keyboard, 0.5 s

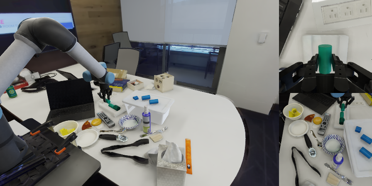R -293 590 1051, 1 100 -2, 68 1 73, 27. Camera 653, -2 46 89, 100 4 0

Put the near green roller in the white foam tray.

> f8 x27
